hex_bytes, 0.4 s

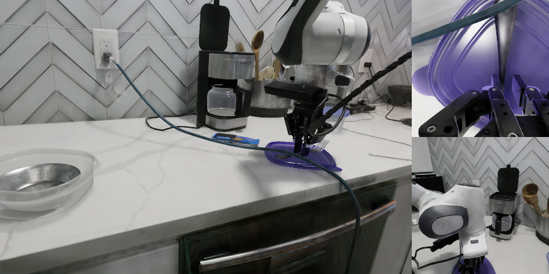R 263 237 649, 1 100 0, -49 1 87, 20. Camera 254, 2 31 95, 100 -5 0

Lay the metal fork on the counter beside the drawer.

8028027FA800800800C8A
